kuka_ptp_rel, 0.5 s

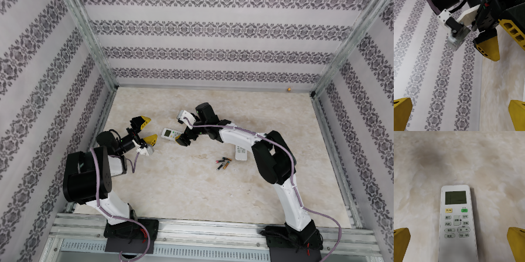R joints 41 134 98 -4 -27 -20, 414 146 77, 23 78 -57, 96 -29 0, 93. L joints 18 97 25 71 66 80, 360 261 165, 67 -74 -3, -17 -12 -98, 93. Camera -88 45 872, 53 3 -85, 5 -100 -1

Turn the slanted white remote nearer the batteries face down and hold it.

R: PTP_REL {A1 -0.01, A2 0.08, A3 0.10, A4 0.02, A5 0.03, A6 0.13}
L: PTP_REL {A1 0.83, A2 -0.48, A3 0.61, A4 -0.89, A5 2.60, A6 4.53}
